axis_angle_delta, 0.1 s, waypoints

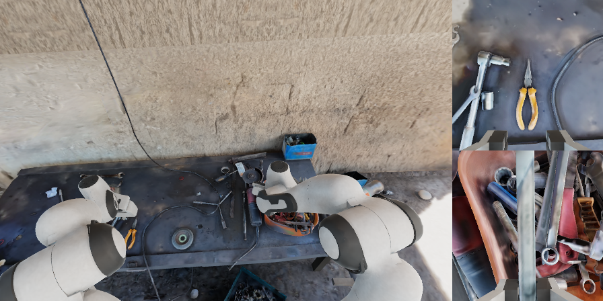R 517 -181 145, 3 -2 -100, -43 -91 1, 12. L 452 533 186, 0 0 -100, -4 -100 0, 29. Camera -45 29 1133, 68 0 -73, -4 -100 -3

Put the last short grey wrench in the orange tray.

right position: 1.0 -4.1 -2.8; rotation: 0.19 0.21 -0.96 6.3; gripper: 0.0
left position: 0.0 0.0 0.0; gripper: 3.0
